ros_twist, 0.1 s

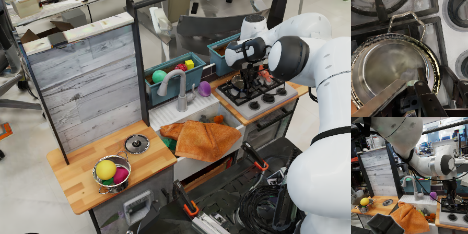R 651 -391 54, -2 -11 -99, -98 18 0, 28. Camera -83 422 992, 59 -36 -72, -52 -85 0

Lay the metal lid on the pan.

twist: {linear: {x: 0.000, y: 0.004, z: -0.002}, angular: {x: 0.00, y: 0.00, z: 0.00}}
gripper: {position: 0.028}
